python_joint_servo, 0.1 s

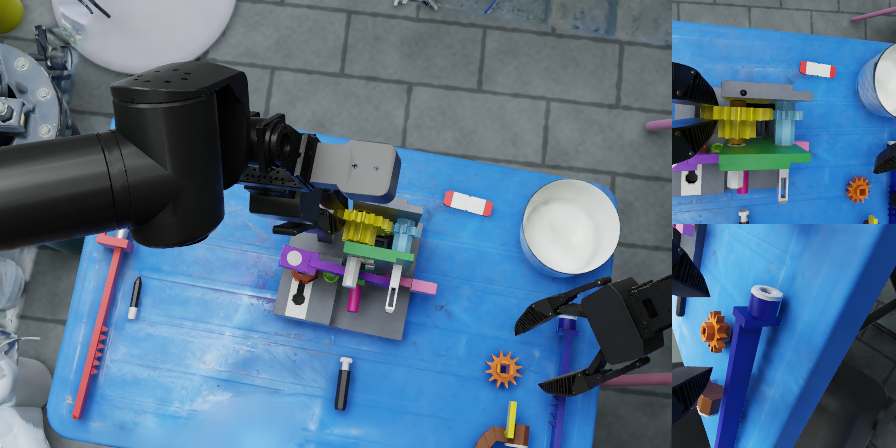R joints -8 -43 34 -68 -172 35 -70, 240 -225 43, -28 64 -71, -92 -40 0, 58. L joints -71 30 -102 -96 29 42 -35, 387 8 125, -6 -34 -94, -98 18 -1, 11. Camera 172 0 1089, 21 0 -98, 1 -100 0
right.servo_j([-0.131, -0.750, 0.590, -1.184, -3.004, 0.616, -1.226])
right.gripper.move(0.058)
left.servo_j([-1.235, 0.517, -1.773, -1.683, 0.507, 0.735, -0.617])
left.gripper.move(0.011)

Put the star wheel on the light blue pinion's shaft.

right.gripper.move(0.057)
left.servo_j([-1.237, 0.516, -1.775, -1.680, 0.506, 0.733, -0.621])
left.gripper.move(0.000)
